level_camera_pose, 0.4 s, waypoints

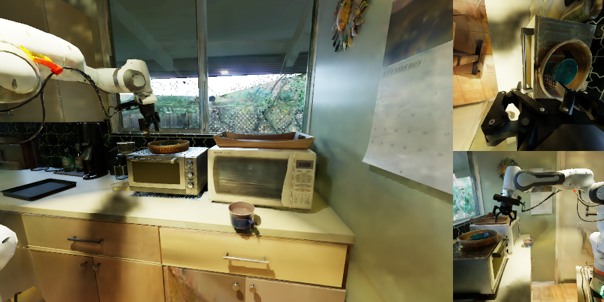R -385 83 896, 2 96 27, 14 -27 95, 88. Camera 689, 0 19 98, 100 0 0
R404521474502596527514473595088

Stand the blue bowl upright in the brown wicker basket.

R404521468505596529514471595089
